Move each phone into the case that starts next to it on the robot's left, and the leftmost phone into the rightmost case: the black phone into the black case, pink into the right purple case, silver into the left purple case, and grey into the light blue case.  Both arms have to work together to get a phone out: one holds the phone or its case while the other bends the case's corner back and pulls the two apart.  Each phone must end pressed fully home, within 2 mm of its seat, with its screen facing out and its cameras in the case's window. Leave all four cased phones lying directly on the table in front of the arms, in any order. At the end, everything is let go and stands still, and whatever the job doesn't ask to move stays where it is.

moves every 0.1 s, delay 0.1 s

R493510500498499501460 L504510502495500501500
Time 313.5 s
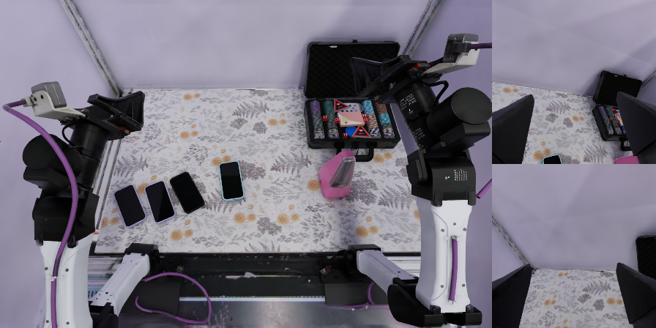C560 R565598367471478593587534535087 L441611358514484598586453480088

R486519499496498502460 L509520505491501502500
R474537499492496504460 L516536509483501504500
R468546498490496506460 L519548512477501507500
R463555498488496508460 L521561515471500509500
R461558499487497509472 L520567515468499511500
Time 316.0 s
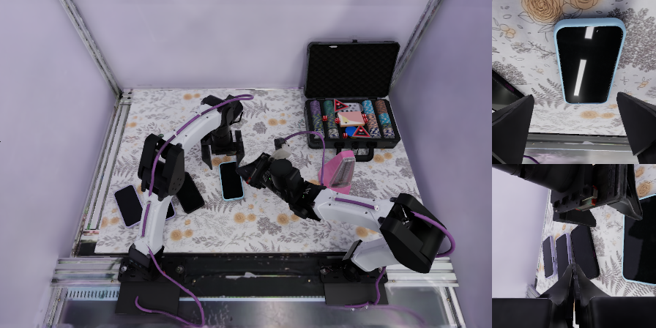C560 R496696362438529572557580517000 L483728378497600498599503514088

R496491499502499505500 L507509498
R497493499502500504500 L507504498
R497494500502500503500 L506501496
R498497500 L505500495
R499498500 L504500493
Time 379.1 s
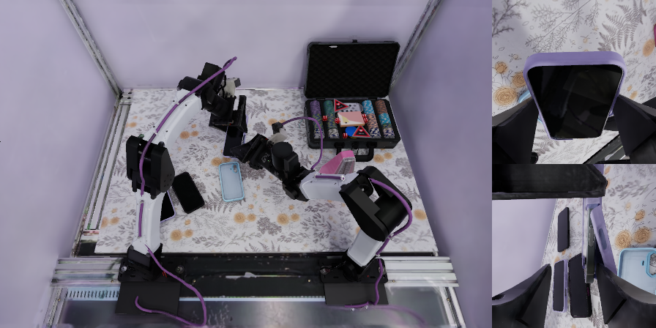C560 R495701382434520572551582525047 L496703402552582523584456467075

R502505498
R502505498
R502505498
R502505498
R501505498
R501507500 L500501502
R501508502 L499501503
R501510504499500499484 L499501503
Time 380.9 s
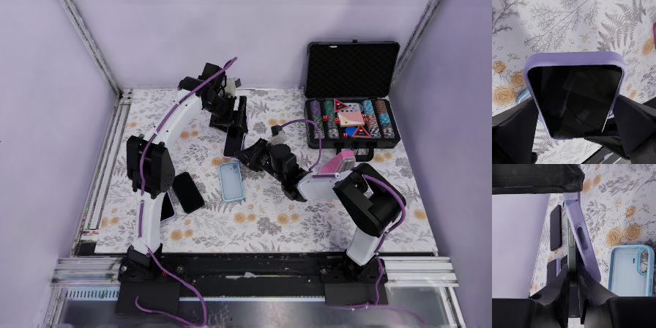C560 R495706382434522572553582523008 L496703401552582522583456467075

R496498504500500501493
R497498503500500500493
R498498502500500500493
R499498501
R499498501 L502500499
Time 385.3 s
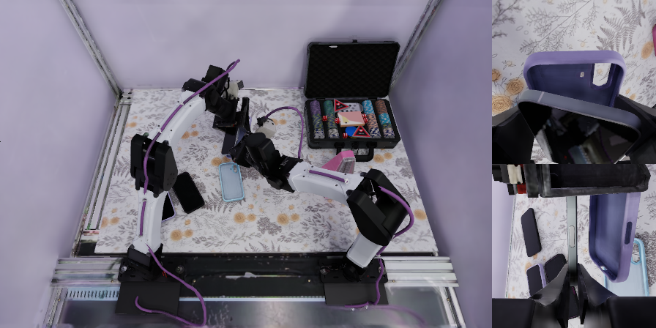C560 R491700382453543577575565510008 L499706402553582521583454467075

R503503501 L495501502
R503504500 L496500501
R502504500 L497500500
R502503500 L498499500
hold
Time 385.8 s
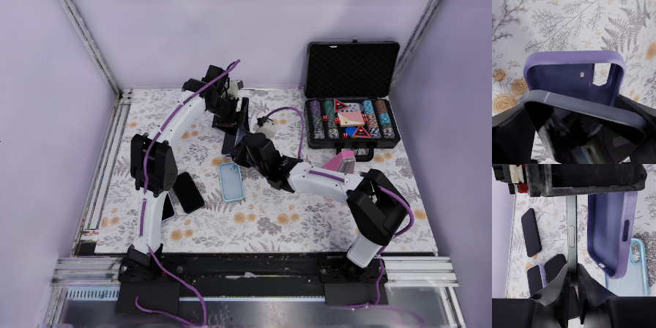C560 R491700382453543577575565510008 L498707403552583522584456467075

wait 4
R499504492 L501498503
R497507483 L502497506
R495511474 L504497509
R492511468 L505501511
R490508468 L504506509
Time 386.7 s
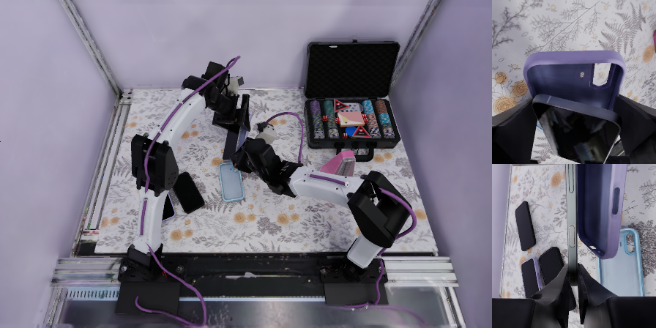C560 R491703377453545576577564510008 L499704405552582524583456466075

R491507471501503502493 L503506509
R493504479501504502493 L502505506
R496503485501504502493 L502504504
R499500493502505502493 L500505501
R501499497502505502493 L500505500
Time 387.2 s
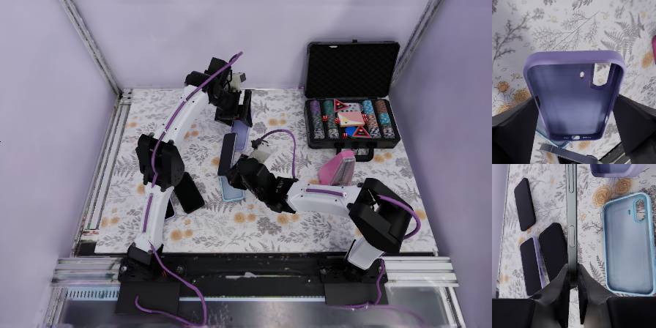C560 R488707365451545575576564511008 L500704408552582524583457466075

R501498500502503504493 L490509511
R500498501502502505493 L480513522
R500497502503500509493 L458520522497496501490
R499497502503498512493 L438528511493493503490
R497495502504495515493 L426529480488488506490
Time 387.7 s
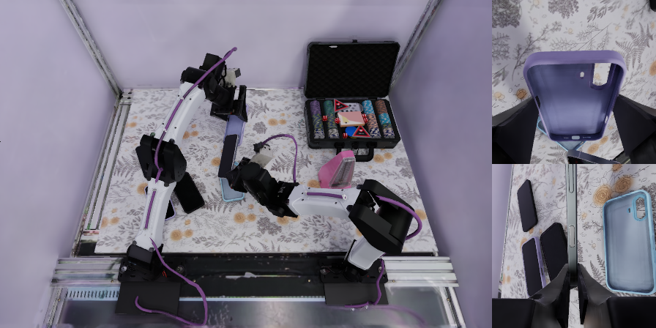C560 R488708364450541576573567513008 L490710415548584523586458471075

R495492502504494517493 L426514463491486507490
R494489503505494517493 L429497452497484507490
R492488502505494517493 L431487456502483508490
R491490501504495515493 L430494458501482509490
R492493502503495513493 L427507456497480511490
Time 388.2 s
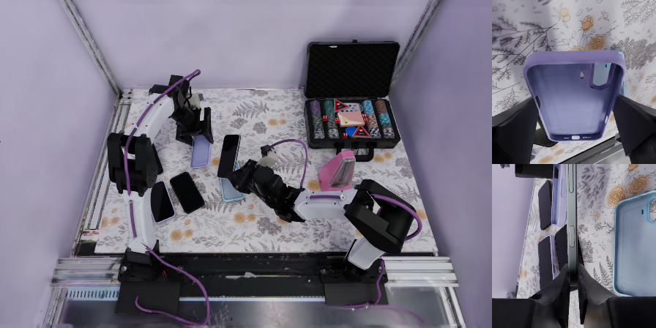C560 R489707364440530574562576519008 L462717397536592516593464493075

R493498502501496509493 L422519452493479512490
R495504502500497506493 L422522447491479512490
R495507501499498503493 L423519446491479512490
R496509500 L423516446492480512490
R497511501 L425516445492481513490
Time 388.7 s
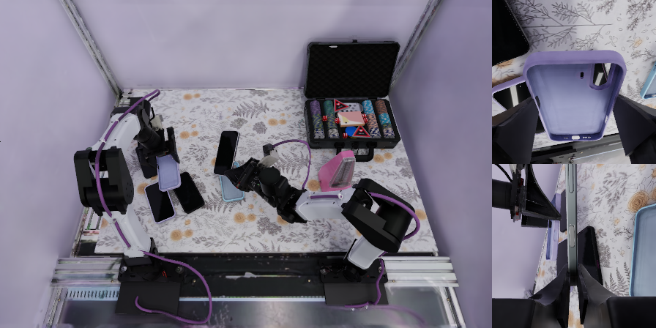C560 R488703364435521573553581524008 L432723378520597513595478523075

R497512501 L427518444491483513490
R498511501 L435517448490485512490
R500507501 L442516452491487511490
L456519461492491509490
L467523466494494507490
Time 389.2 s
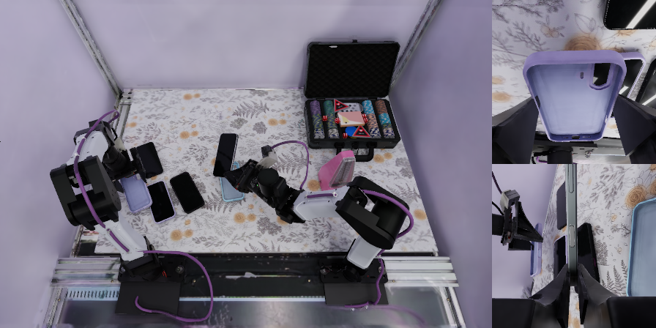C560 R487706364435523572553581523008 L405728360505600505588493547075

L482526478496498505490
L492530486498500503490
L498528492
L500528493
L501522492497500500490
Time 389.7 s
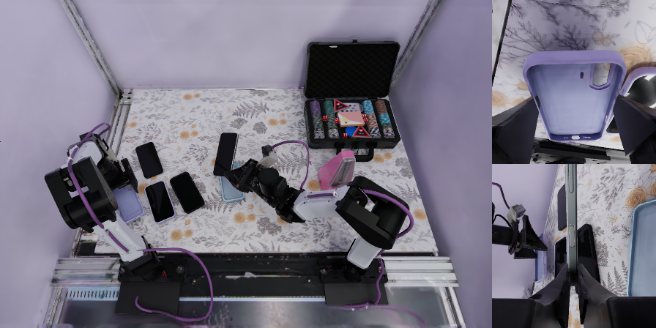C560 R487706364435522572553582523008 L398735355500600504586498551075

L502517491496500500490
L503512490496500500490
L503511489496500500490
L504511488495500499490
L504511487495500499490
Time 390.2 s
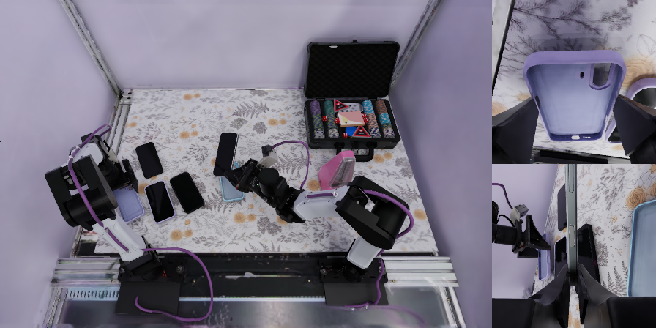C560 R487706364435522572553582523008 L397738356499600505586498550075

L504509488495500499490
L503506492497500499490
L501502497
hold
hold
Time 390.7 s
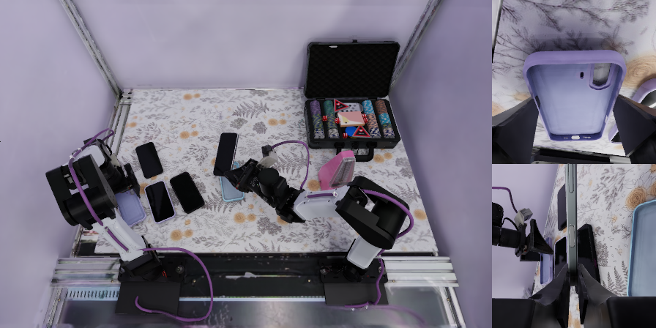C560 R487706364435522572553582523008 L398740353500600501586499550075

hold
L500500500500500500514
L500500500500500500511
L500500500500500500511
hold
hold
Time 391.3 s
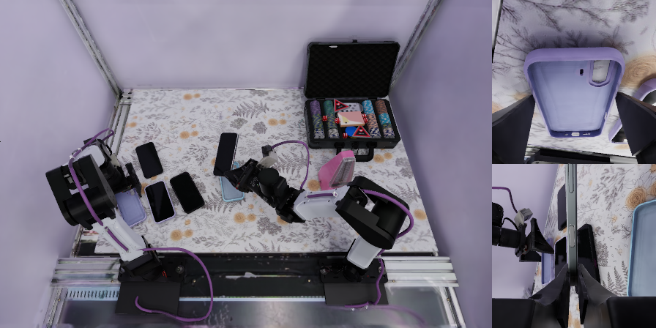C560 R487706364435522572553582523008 L398740353500600501586499550086

hold
L500490500
L500480500
L507467502501502499500
L513455507503504498500
L536448518509510495500
L560446525513516492500
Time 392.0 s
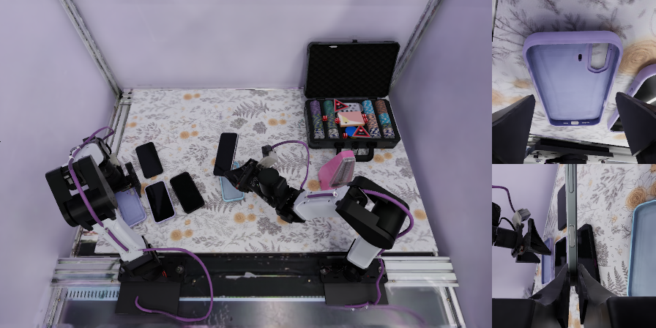C560 R487706364435522572553582523008 L400736352501600499587499549086

L582449527515521487500
L590450527516521484500
L590451528516520482500
L590450529516519481500
L592449530516519481500
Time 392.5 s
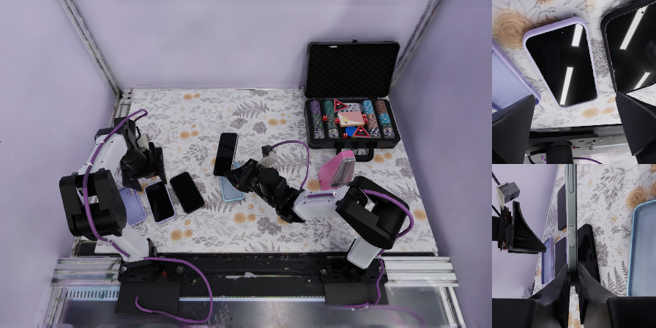C560 R487706364435522572553582523008 L431721362517598511597482516086

L593448530516519480500
L590448528515518480500
L587450526514517480500
L578457524512515482500
L571464522510514483500
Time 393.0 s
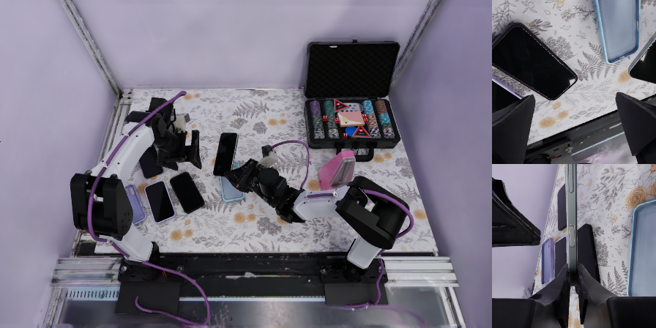C560 R487706364435522572553582523008 L462707371537591519593465485086

L559469519509511485500
L549470518508509487500
L541472515508507488500
L537473514507506489500
L528477511506504490500
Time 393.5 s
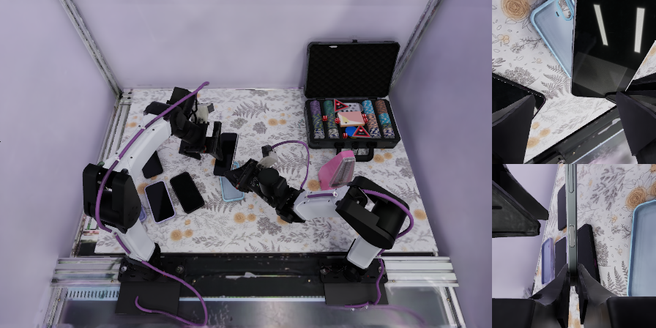C560 R487706364435522572553582523008 L476702375547586519587459473086

L522480509505503491500
L516482508504502492500
L515482507504501493500
L514483507504501493500
L514482507504501493500
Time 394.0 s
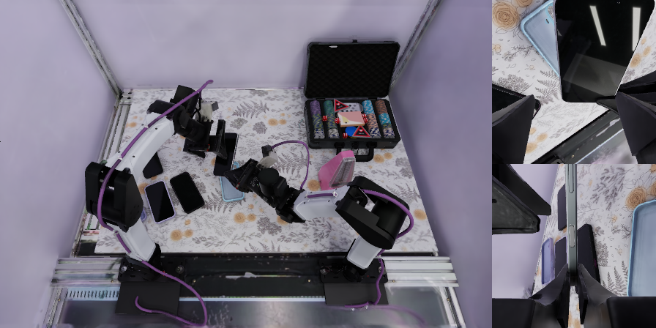C560 R487706364435522572553582523008 L479701376549585519585457470086

L513484506504501494500
L510489504502501496500
L506495501
hold
L499502499
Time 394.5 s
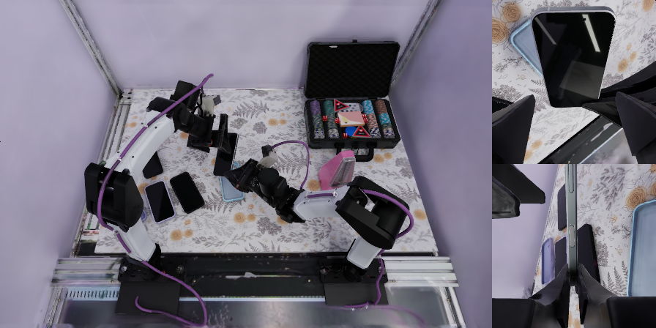C560 R487706364435522572553582523008 L483697378554581521582454468086

L498502499
L498502499
L498502499
L498502500
L499502499
L498502499
L498502499
L499501499
L503507501
L507512503501501502500
L509515505
L509516505
L505514504
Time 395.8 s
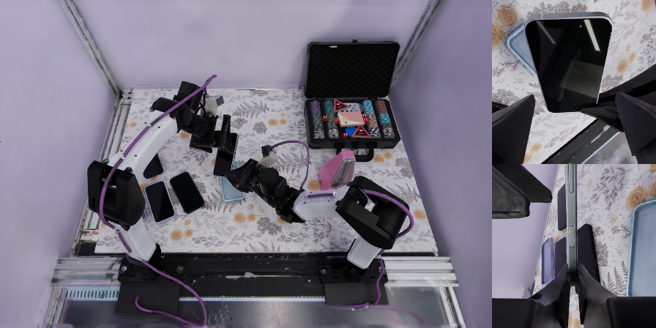C560 R487706364435522572553582523008 L485699378555581520582453466086

L501512503
L501513502
L502515501499498503500
L503517501499499503500
L503518501499499503500
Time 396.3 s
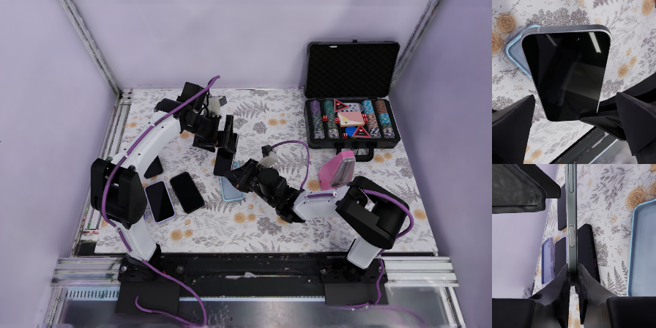C560 R487706364435522572553582523008 L487700379555581521582454465086

L501516501
L499513500
L499510500
L498510499
L498510499
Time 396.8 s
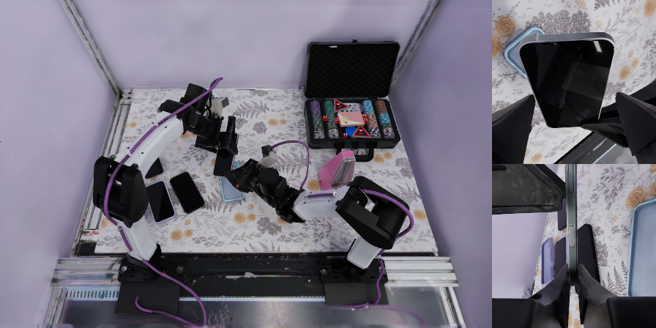C560 R487706364435522572553582523008 L488702380555581521582454465086

L498510499
L498508499
L499505500
L500502500
hold
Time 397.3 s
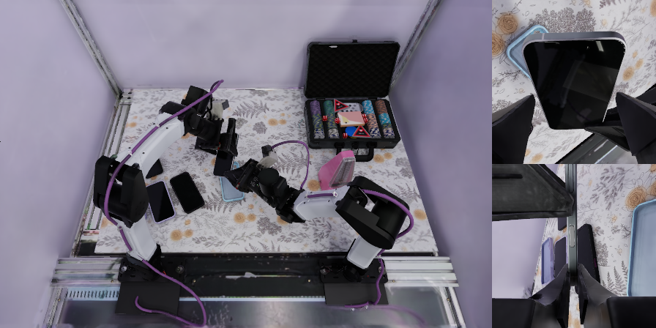C560 R487706364435522572553582523008 L487704380553582521583456466086

hold
hold
hold
L500500500500500499460
L500500500500500499460
L500500500500500499460
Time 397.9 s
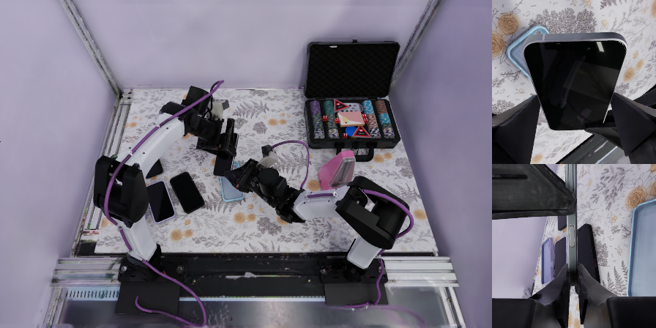C560 R487706364435522572553582523008 L487704380553582521583456467073

L499499500500500500460
L499499500500500500460
L499499500500500500460
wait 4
R499499500500500501515
R499499500500500501515
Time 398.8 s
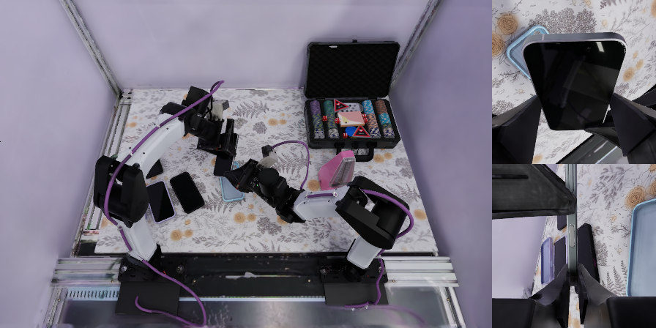C560 R487706364435522572553582523008 L487704380553582521583455467072

R499500500500500501514
R500503500
R500505500
R501506499
R500506499
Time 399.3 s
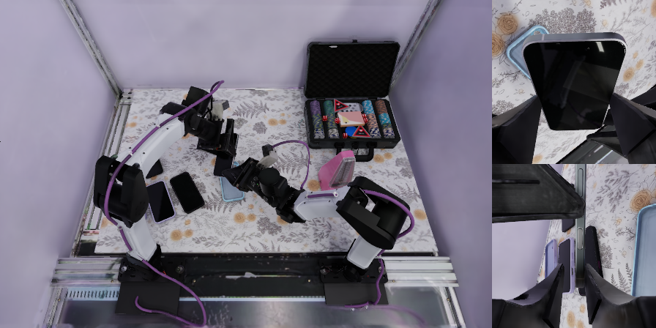C560 R487705365434520573551583524021 L487704380553582521583455467072

R506505493
R511503488
R517501483
R519498480
R515499482 L495503506499498501490
R512505484499500497500 L490508511498497503490
R507510490498500496500 L492517507493492509490
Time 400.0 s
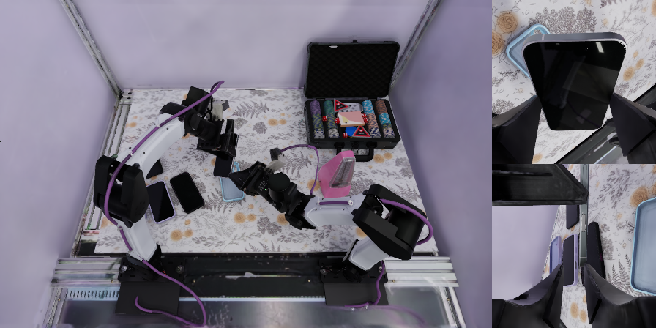C560 R493700359434517573549584525021 L487705379552583520584456468072

R505514493497500495500 L496524503490487514490
R503513495497500495500 L502525497488482518490
R503512496498500495500 L507525492486479521490
R503511496498500496500 L511524489486478522490
R502510496498499496500 L509525489485477523490
